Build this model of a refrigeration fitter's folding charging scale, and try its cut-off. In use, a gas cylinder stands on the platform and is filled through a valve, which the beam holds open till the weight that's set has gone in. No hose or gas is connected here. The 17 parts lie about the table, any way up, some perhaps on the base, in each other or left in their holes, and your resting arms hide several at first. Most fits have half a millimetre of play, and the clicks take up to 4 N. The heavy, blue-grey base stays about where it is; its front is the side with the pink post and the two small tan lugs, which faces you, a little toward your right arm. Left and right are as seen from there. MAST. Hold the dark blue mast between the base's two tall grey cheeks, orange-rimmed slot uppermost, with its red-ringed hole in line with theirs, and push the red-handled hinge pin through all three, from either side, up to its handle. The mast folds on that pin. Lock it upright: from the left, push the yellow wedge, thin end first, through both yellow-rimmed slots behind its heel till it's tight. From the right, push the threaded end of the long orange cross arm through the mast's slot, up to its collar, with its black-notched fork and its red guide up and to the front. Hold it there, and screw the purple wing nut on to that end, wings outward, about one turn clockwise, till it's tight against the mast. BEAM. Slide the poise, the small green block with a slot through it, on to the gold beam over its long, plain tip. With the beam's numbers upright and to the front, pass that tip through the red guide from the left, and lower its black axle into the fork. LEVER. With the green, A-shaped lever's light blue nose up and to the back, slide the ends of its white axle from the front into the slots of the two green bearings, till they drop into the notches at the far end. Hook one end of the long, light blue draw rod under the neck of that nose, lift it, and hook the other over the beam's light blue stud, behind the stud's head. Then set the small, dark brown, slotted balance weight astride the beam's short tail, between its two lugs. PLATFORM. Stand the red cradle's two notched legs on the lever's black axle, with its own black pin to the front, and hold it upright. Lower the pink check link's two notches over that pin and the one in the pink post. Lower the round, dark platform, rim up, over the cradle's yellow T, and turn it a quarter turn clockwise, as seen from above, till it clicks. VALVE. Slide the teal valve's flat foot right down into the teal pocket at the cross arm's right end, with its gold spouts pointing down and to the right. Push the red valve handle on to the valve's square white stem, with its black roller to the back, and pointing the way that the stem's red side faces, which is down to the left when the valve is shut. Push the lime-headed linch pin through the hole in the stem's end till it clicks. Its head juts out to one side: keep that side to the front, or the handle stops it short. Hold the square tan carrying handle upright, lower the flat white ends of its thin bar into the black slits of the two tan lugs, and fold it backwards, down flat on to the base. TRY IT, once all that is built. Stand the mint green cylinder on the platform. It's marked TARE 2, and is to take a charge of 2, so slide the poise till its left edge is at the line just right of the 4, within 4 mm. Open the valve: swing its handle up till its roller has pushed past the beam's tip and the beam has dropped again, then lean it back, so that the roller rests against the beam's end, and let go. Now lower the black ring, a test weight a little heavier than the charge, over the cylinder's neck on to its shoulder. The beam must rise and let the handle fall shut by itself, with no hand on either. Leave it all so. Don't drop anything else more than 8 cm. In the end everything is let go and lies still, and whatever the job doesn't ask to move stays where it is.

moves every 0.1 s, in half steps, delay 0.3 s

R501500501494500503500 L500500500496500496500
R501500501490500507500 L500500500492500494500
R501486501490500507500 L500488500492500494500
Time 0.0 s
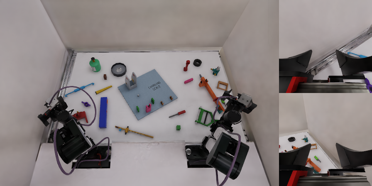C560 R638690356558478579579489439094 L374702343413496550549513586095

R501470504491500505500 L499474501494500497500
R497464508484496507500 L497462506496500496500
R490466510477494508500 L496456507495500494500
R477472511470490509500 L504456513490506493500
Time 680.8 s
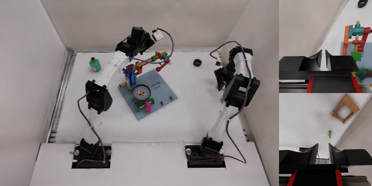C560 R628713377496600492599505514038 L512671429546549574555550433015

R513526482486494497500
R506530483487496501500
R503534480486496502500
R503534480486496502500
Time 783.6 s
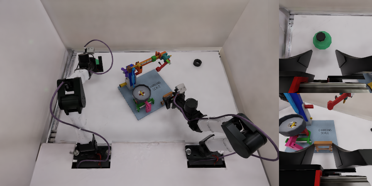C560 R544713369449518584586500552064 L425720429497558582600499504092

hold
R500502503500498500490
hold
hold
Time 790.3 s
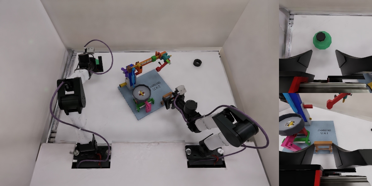C560 R544716370449514585586500551064 L425720429497558582600499504092

R500502500
R500504500
R500506500
R500506500
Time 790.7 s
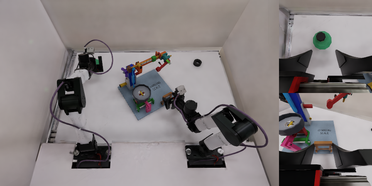C560 R544716370449514585586500551064 L425720429497558582600499504092

R500508500
R500508500
R500508500
R500508500
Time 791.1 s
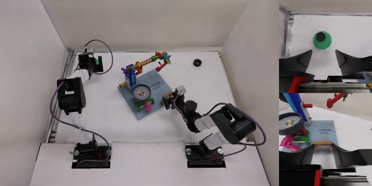C560 R544717370449514585586500551064 L425720429497558582600499504092

R500508500
R500506500
R500504500
R500502500
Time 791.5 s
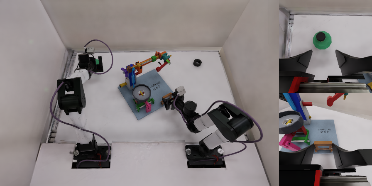C560 R544718370449514585586500551064 L425720429497558582600499504092

R500502500
hold
hold
hold
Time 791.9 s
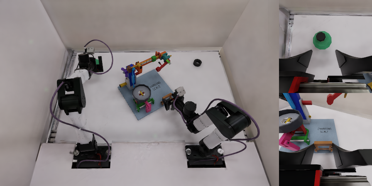C560 R544719370449514585586500551064 L425720429497558582600499504092

hold
R498502504497500497507
R498500507496500496500
R498500507493500496500
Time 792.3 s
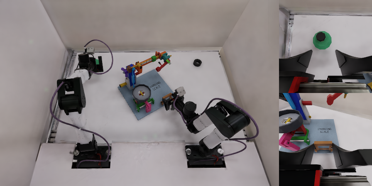C560 R544719370449514585586500551064 L425720429497558582600499504092

R497500508493500496500
R497502506492500494500
R496502507492500494500
R496502507490500495500
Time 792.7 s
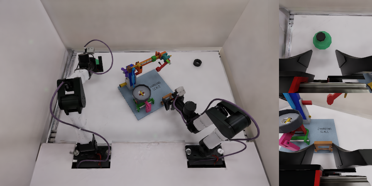C560 R544719370449515585586500551064 L425720429497558582600499504092

R496502507490500495500
R497502506489500494500
R497502506489500494500
R497502506489500494500
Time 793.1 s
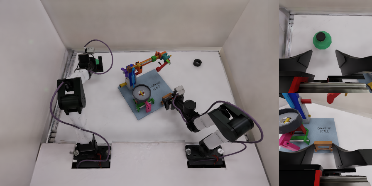C560 R544719370449518584586500551064 L425720429497558582600499504092

R497502506489500494500
R497502506487500493500
R497502506487500493500
R498502504487500493500
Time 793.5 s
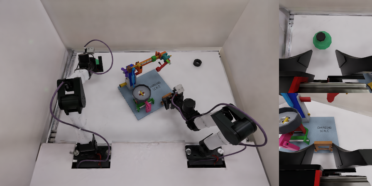C560 R544719370450522584586500552064 L425720429497558582600499504092

R498502504487500493500
R498502504486500491500
R498504504486500491500
R497504503485500490500
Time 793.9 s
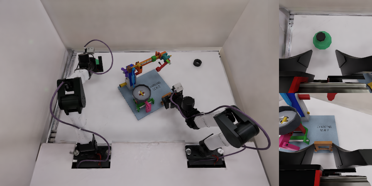C560 R544720371450526583586500552064 L425720429497558582600499504092

R499504501483502491500
R499504501482502490500
R500504500482502490500
R500510500481500488500
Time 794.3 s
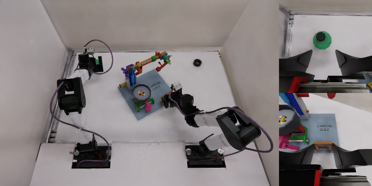C560 R543720372451531581586500552064 L425720429497558582600499504092

R500514497478500488500
R500514497476500487500
R500514497476502487500
R502514496475502485500
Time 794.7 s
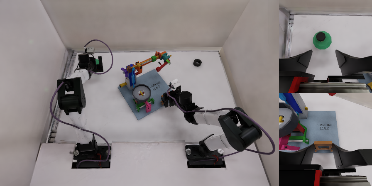C560 R543720372452538579586500552064 L425720429497558582600499504092

R502514496475502485500
R500514497475500485500
R500514497475500485500
R499514499475500485500
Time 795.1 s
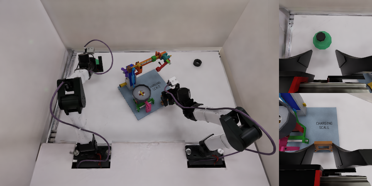C560 R542720373454547576586500552064 L425720429497558582600499504092

R500514497474500484500
R499518501474502484500
R499520501472502482500
R496522504472502482500
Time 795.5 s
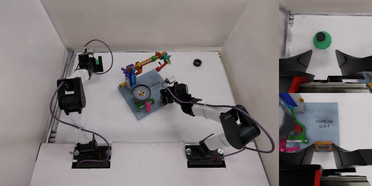C560 R542721374457555571586500552064 L425720429497558582600499504092

R494522505471500484500
R493522510475500485500
R490522512481500488500
R490520515487502493500
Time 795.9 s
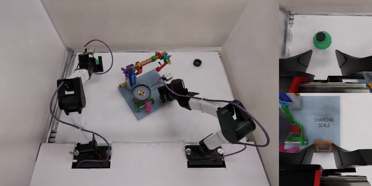C560 R541723376461565565586500552064 L425720429497558582600499504092

R490516515494502497500
R491508514
R493504510
R496506507499500499500
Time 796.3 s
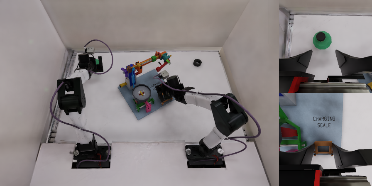C560 R539727378464573558586500552064 L425720429497558582600499504092

R496508504497500497500
R499510501
R499512501497502497500
R500510500
